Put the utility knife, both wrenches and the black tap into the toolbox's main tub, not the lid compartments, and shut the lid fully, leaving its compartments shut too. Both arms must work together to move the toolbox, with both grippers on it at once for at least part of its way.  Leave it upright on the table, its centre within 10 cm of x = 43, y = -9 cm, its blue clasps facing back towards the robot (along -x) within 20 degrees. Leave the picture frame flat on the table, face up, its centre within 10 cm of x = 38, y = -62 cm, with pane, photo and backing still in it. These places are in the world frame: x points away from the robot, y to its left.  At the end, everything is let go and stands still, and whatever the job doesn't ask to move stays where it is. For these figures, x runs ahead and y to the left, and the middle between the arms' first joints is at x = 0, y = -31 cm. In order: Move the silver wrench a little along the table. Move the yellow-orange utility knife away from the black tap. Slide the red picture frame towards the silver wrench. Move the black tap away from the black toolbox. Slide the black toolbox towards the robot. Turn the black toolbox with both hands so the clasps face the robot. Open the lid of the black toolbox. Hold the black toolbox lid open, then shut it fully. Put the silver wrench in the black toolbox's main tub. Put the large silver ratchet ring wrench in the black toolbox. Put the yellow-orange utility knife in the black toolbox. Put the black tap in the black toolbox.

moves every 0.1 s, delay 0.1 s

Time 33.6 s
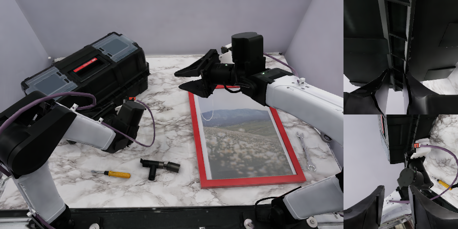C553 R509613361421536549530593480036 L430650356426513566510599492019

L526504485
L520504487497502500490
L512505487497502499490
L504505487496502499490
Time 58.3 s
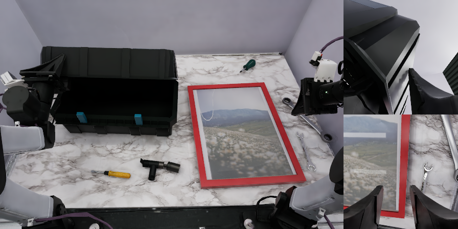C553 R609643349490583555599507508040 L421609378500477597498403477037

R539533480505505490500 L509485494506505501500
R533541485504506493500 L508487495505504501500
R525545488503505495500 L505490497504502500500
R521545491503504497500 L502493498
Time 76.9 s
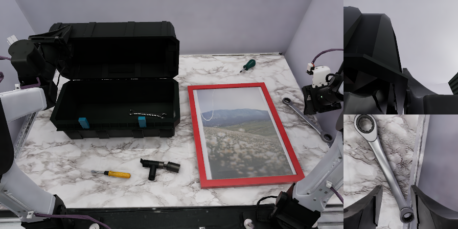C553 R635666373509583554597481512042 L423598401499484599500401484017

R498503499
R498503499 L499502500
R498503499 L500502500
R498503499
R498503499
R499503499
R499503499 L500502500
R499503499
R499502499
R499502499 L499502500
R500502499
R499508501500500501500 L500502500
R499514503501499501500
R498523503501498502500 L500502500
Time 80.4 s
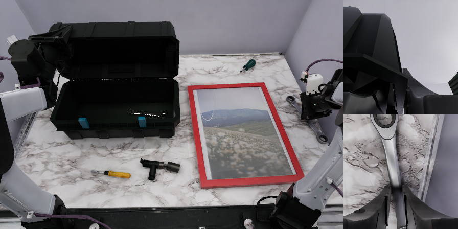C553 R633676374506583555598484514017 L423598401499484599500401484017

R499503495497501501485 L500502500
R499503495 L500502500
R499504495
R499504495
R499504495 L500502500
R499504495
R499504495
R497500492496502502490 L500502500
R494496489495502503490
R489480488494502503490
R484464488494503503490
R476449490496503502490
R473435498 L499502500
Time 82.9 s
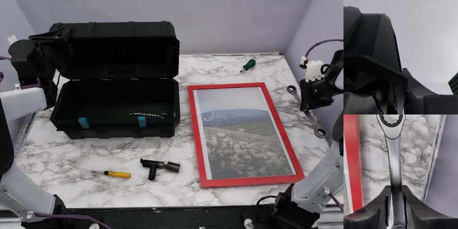C553 R623656371506585553598485513015 L423598401499484599500401484017

R501504501
R501506500
R500506500
R500506499 L500502500
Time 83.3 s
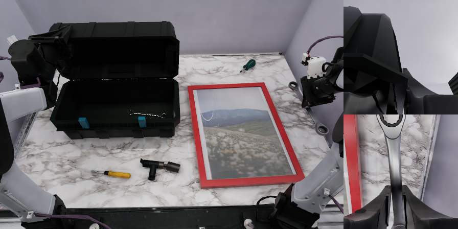C553 R624655372507584554598484513015 L423598401499484599500401484017

R499506499 L500502500
R499507498
R499507498
R499507498
R499507497
R499506497 L500502500
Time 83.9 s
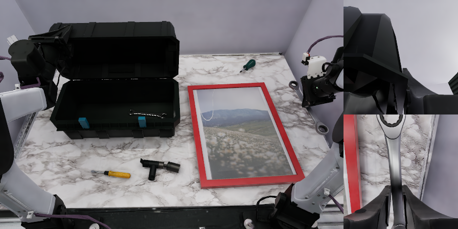C553 R624656372507584554598484513015 L423598401499484599500401484017

R499505497
R499504498 L500502500
R499504498
R499503498 L500502500
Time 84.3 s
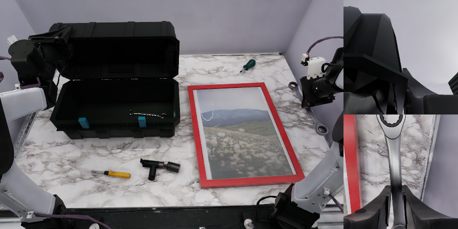C553 R624656372507584554598484513015 L423598401499484599500401484017

R499502498
hold
hold
L500502500
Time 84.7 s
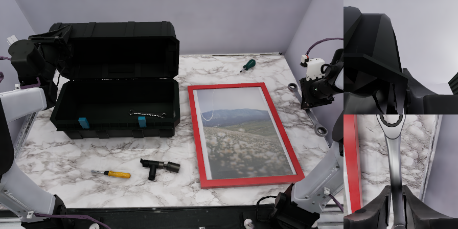C553 R624657372506585553598485513015 L423598401499484599500401484017

hold
R493497498499499501490
R485495495498498503490
R466486493498494504490 L500502500
R449477489497490506490 L500502500
R429467488500483508490
R418458488503478509490
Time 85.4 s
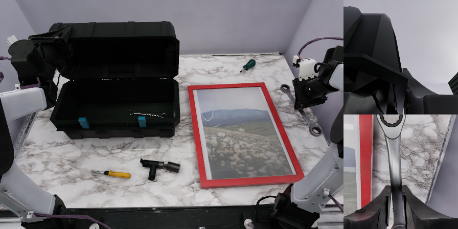C553 R612655371499587550597488523015 L423598401499484599500401484017

R411461487506470512490
R408468485506464515490 L500502500
R408477482505460516490 L500502500
R407481480505458516490
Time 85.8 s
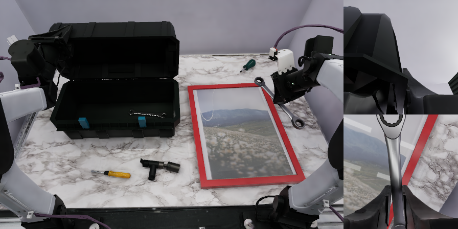C553 R587646369475582552586494550015 L423598401499484599500401484017

R408481480505458516490
R410479480506458515490 L500502500
R414478481506463510490
R416477482506467504490
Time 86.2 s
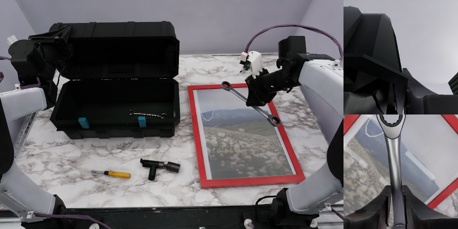C553 R561644365449577539560500580015 L423598401499484599500401484017

R416474483506470499490
R417471485507471497490 L500502500
R421469492509473494490 L500502500
R424474498509476493490
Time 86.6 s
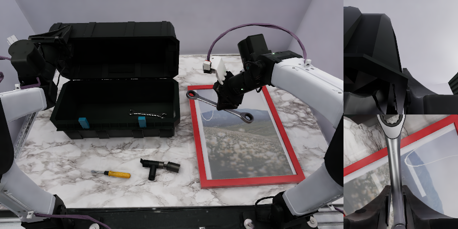C553 R533638359440576525531493595015 L423598401499484599500401484017

R426483505508486491490
R427488509509495490490
R428491512510501490490
R428490516511505490490 L500502500
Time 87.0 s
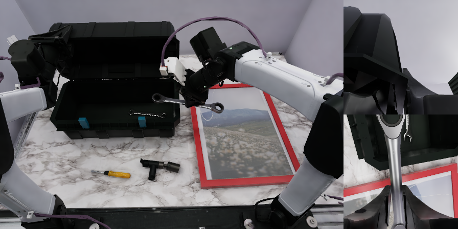C553 R510637358443580520513485598015 L423598401499484599500401484017

R426489521513506492490
R425488523513506493490 L500502500
R431499524511505496490 L500502500
R437508526509504499490
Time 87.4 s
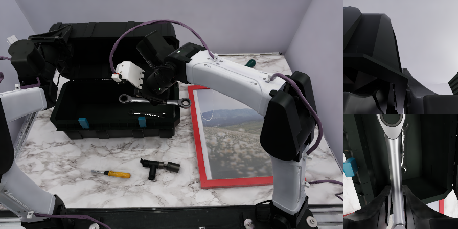C553 R479637362449581529509471595015 L423598401499484599500401484017

R455525528506503500490
R467534531504503502490
R481541529501503503490
R487540527499502505490
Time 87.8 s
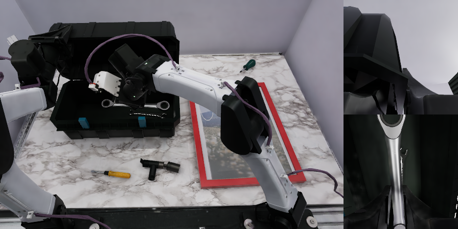C553 R468654367452583529507471595015 L423598401499484599500401484017

R491536519493502507490 L500502500
R496536512486502507490
R499531506482503507490
R497524501482503507490 L500502500
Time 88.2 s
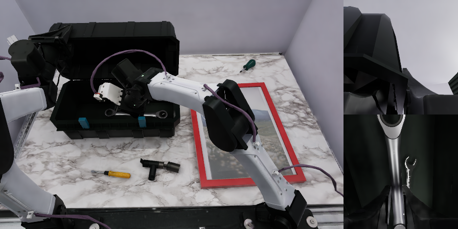C553 R467670370452585521509481598015 L423598401499484599500401484017

R497512500488502506490 L500502500
R496504499493501505490
R497505498495500503490
R497504498495500503490
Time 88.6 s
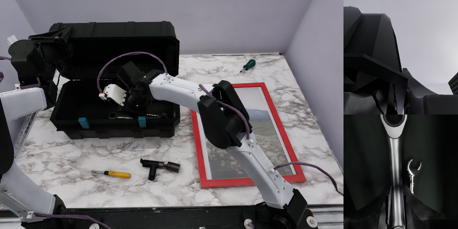C553 R467673371451585517511487598015 L423598401499484599500401484017

R497504498495500503490 L500502500
R497503498495500503490
R497503498495500503490 L500502500
R497503498495500503490
R498503498496500503490
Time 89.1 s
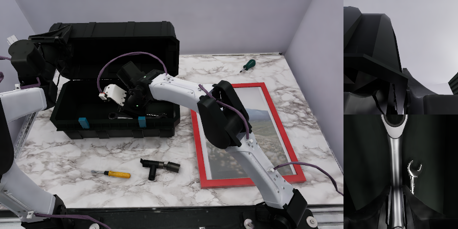C553 R466673371450585516511488599015 L423598401499484599500401484017

R499503498497500501490 L500502500
R500503498
R501503498 L499502500
R502503498
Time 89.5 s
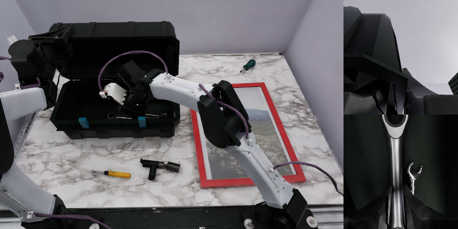C553 R466673371448584514512491599015 L423598401499484599500401484017

R503503498
R502503498
R503503499
R503503499 L500502500
R503503499 L500502500
R502503498 L500502500
R503503499
R503503499
R503503499
R503503499
R503503499 L500502500
R503503499
R502503499 L500502500
R503503499
R503503499499500499529
R502503499499500499529
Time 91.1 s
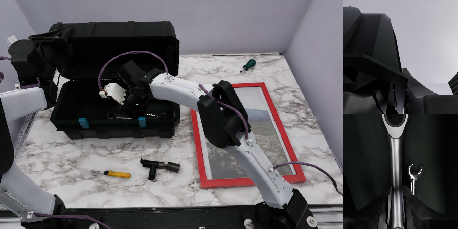C553 R466673371448584514512491599017 L423598401499484599500401484017

R502502499500500499526 L500502500
L500502500
hold
hold
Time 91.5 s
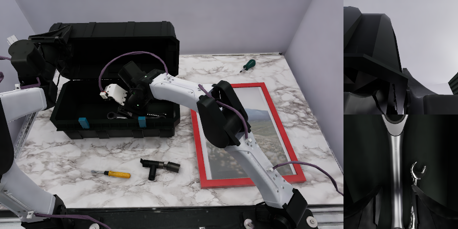C553 R466674370449585513512492599042 L423598401499484599500401484017

L500502500
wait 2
R501492504502501500500 L500502500
R502485508505501499500
R504468513516502496500
R505450518528502494500 L499502500
R510431503524501493500 L500502500
R507412485517500495500
R496392475508500502500
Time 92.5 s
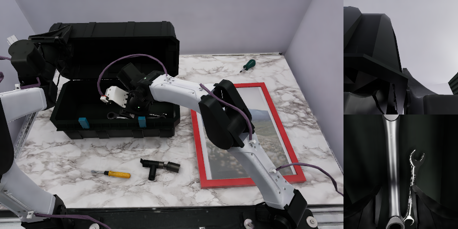C553 R471670369459588523510479597043 L423598401499484599500401484017

R492382469502501507500
R482391458496502513500 L500502500
R480407443491504516500
R478434426486503517500
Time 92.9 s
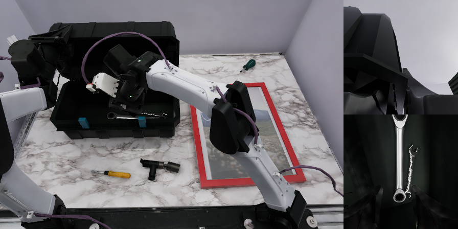C553 R468646360456587522511481598043 L423598401499484599500401484017

R473449418484502518500
R475466418487502518500
R475475424491502518500
R478490434497502518500
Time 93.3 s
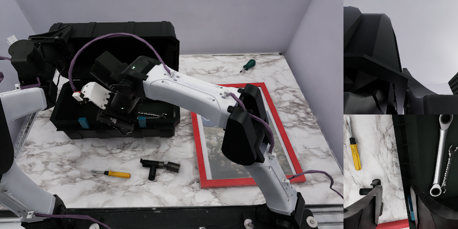C553 R466645333454588507512499599043 L423598401499484599500401484017

R477499443502502518500
R474508459504502517500
R468512474505502516500 L500502500
R462513491505502516500
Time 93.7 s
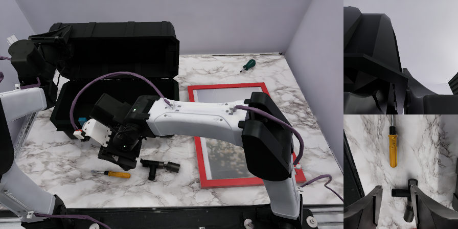C553 R467658314453588501510504599043 L423598401499484599500401484017

R462517501505503514500
R467516504504502511500
R474518502503502507500
R480506501503501506500
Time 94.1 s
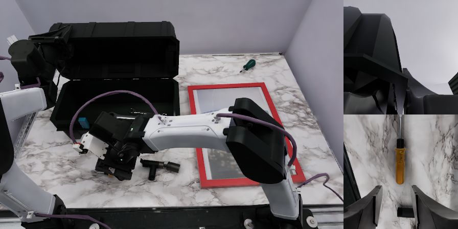C553 R462668313450587502511504599043 L423598401499484599500401484017

R481493502504501507500
R481485504504501508500
R482484504504501508500
R482485504503501508500
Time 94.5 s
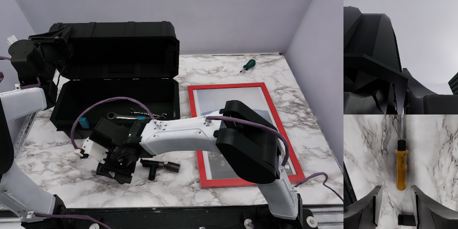C553 R462670312451587502511503599043 L423598401499484599500401484017

R482484504503501508500
R484485503503501507500 L500502500
R487487502502501506500
R490488503502501505500
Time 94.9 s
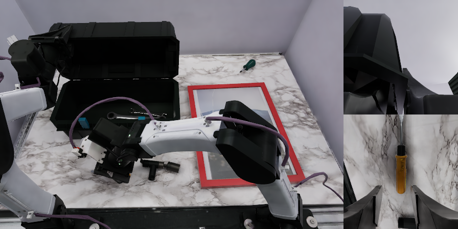C553 R459669312448585504511502599043 L423598401499484599500401484017

R493489503501501504500
R495491503
R498493502
R500495501
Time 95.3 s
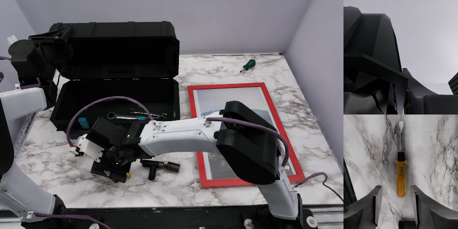C553 R457667313445583505512502599043 L423598401499484599500401484017

R501497501
R501497500
R501497500
R501497500 L500502500
R501497500
R501497500
R501497500
R501497500
R501498500
R501498500
hold
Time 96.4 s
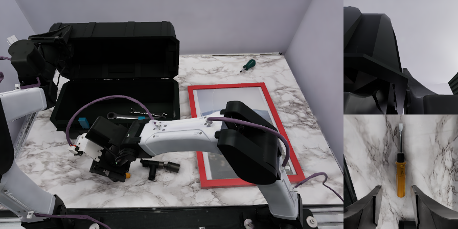C553 R457666313444583505512501599043 L423598401499484599500401484017

L500502500
R502502500
R502502500
R499507502500500500500 L500502500
R496513503501500501500
R496522503
R496531503
